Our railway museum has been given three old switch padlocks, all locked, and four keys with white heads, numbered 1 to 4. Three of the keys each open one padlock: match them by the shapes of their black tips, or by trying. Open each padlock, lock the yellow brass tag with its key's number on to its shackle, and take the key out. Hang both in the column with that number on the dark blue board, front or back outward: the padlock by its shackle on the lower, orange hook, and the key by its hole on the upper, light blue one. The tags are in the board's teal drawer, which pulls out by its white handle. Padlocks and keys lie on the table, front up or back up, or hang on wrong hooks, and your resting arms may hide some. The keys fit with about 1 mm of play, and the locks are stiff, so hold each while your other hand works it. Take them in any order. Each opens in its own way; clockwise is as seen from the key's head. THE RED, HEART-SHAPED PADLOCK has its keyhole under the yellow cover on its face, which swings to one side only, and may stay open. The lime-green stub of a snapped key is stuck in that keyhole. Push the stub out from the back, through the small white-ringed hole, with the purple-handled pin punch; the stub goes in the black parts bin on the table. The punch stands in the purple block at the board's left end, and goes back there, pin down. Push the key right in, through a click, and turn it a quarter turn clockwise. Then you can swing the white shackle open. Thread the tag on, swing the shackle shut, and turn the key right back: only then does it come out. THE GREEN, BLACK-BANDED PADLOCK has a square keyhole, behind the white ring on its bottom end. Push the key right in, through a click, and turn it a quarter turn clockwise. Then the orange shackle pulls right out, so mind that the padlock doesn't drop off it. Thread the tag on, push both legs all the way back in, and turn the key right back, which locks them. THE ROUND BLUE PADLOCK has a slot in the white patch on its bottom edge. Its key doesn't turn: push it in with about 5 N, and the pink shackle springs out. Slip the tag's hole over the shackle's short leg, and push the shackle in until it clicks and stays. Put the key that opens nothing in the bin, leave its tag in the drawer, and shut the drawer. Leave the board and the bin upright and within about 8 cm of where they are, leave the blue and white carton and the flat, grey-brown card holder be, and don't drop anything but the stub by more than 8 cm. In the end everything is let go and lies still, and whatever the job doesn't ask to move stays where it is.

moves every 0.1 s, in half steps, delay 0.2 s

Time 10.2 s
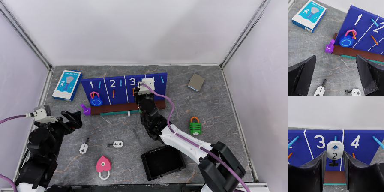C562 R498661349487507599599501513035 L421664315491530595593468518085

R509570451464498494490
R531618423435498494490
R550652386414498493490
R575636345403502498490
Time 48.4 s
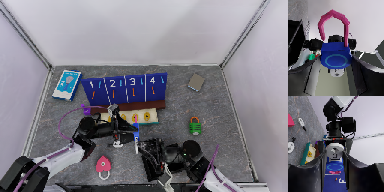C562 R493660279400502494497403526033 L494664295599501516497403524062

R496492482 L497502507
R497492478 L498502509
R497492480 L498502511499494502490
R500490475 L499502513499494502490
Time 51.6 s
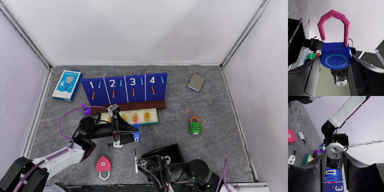C562 R494657263400502490495405531033 L494664294599502516498403524062

R573468612421580498490
R582414631427592515490
R575414645427598521490
R569442648421600522490
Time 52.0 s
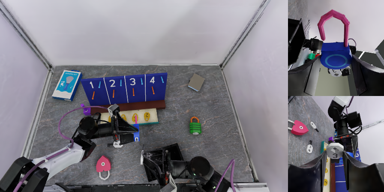C562 R501652274401503515506417556033 L494664294599502516498403524062

R559478649415598524490
R555496649416600528490
R551502650421602533490
R550502646429602537490
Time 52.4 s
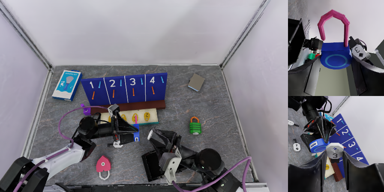C562 R507645296417507556545448573033 L494664294599502516498403524062

R546506645438606541490
R542512644444608542490
R537520641452610542490
R530524639458612540490
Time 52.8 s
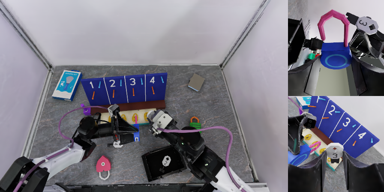C562 R507650317446522581579480558033 L495664294599502516498403524062

R510534633468598530490
R492540627476586520490
R481530605486560509490
R476520582492540502490
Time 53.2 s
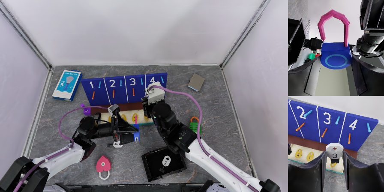C562 R502659338478534592597499524033 L495664294599502516498403524062

R494502553500526498490
R509488537503520497490
R519484530503516497490
R522484534503516497490
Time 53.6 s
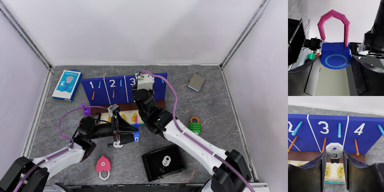C562 R497664346485537592599500516033 L495664294599502516498403524062

R523482528505514497490
R526484523503514497490
R529482518503514497490
R528478516506514499490
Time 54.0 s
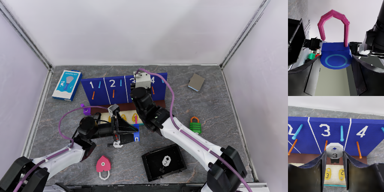C562 R496665348485537592599500516033 L495664294599502516498403524062

R526478515505514497490
R526480515505514497490
R524480515504512499490
R519484510503510497490
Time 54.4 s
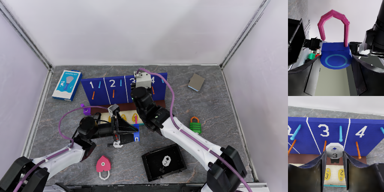C562 R497664348487536592599500514033 L495664294599502516498403524062

R513496505500506498490
R506504499
R501508496
R499506496
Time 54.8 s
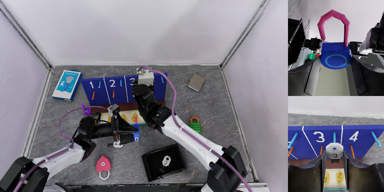C562 R499661350491534594600500510033 L495664294599502516498403524062

R497504497
R498502499
hold
hold
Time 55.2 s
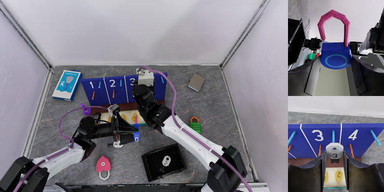C562 R499662350492535593600499509033 L495664294599502516498403524062

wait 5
R497502503
R496504507
R494506512
R495506513
R496502511
R500498508
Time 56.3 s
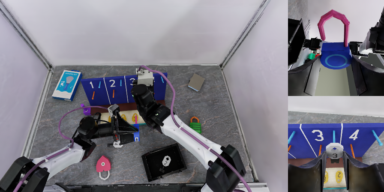C562 R499663351492536593600498509033 L495664294599502516498403524062

R499494506
R499494504
R499494504
R499494504
R499494504
R499494502
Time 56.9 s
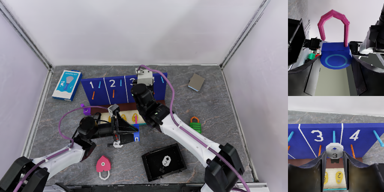C562 R499664351492537593600498509033 L495664295599502516498403524062

R499494502
R498494500
R498496500
hold
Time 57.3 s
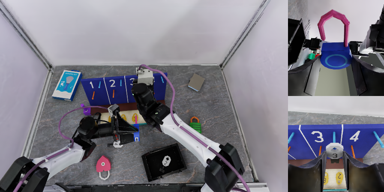C562 R499663352491536593600500510033 L495664295599502516498403524062

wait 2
R501502506
R501504512
R499508521
R498510527
R499512523
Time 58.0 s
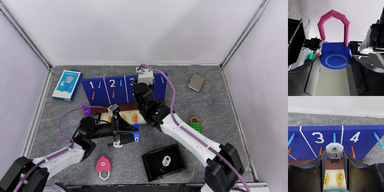C562 R499663353491535593600500510033 L495664295599502516498403524062

R498510519
R498508517
R496506519
R498508517
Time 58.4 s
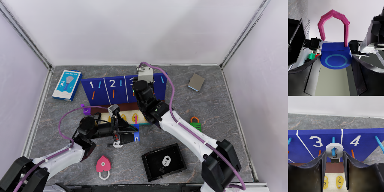C562 R498664356491535593600500509033 L495664295599502516498403524062

R498514511
R499516506
R499514502
R499514502
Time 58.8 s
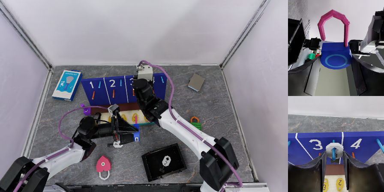C562 R498665358491535593600500509033 L495664295599502516498403524062

R500514502
R500516500
R502516500
R502516500
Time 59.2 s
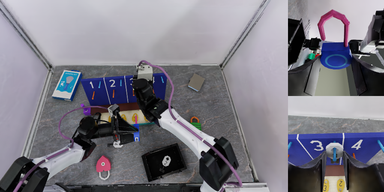C562 R498665358491534593600501510033 L495664295599502516498403524062

R502516500
R502516500
R501512498
R503510497
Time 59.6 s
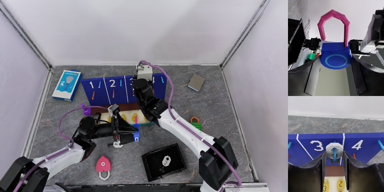C562 R498665358491535593600500510033 L495664295599502516498403524062

R503508497
R503508497
R501504498
hold
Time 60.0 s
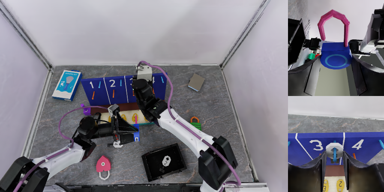C562 R498666358491535593600500510033 L495664295599502516498403524062

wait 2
R502500500500500500522
R502500500500500500522
R502498500502500500521
hold
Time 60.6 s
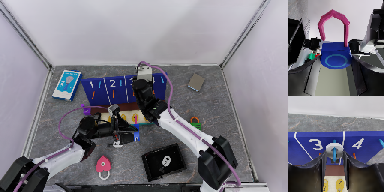C562 R498667358491535593600500510053 L495664295599502516498403524062

hold
R500494500
R500494500
R500494500
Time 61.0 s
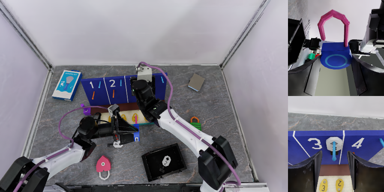C562 R498667358491535593599499510054 L495664295599502516498403524062

R500496500
R500496500
hold
hold
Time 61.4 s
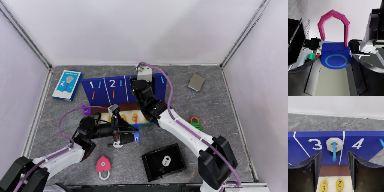C562 R498667358491535593599499510054 L495664295599502516498403524062

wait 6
R503490479
R505482458
R506474439
R506460429
R503470444499504504494 L497506505497496503490
R509496461495508503494 L492512510491492506490
R516532472486512503500 L468510520485482507490
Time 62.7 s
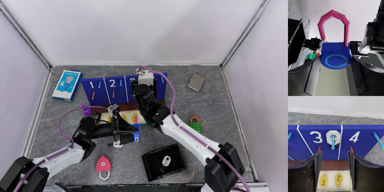C562 R499661350490532594599500511051 L495664295599502516498403525062

R521560466480514501500 L444506525482476510490
R519576459478516501500 L416478552487464507490
R512580452476516502500 L402458572493460504490
R502584446476516502500 L404450592494458501490
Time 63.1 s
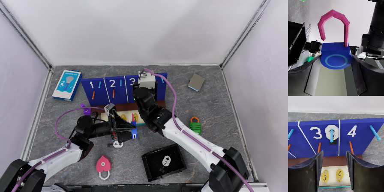C562 R501666347495537593600501505049 L488663300596505527497404528062

R496588446476518503500 L410446609494458501490
R493606442472522502500 L422438615496464501490
R490624441467524501500 L428434615496466501490
R474642440466520494500 L439440609498474500490
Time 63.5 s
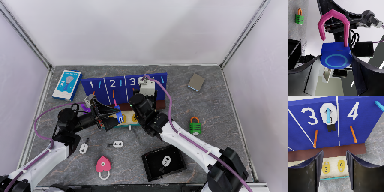C562 R500674340498544590600506499049 L473653317587503549490403524062

R462648441465516490500 L449450600498478500490
R453620455475508487500 L467476569496486501490
R449584473483504490500 L481490541496492501490
R467536489493504496500 L493502516494498499490
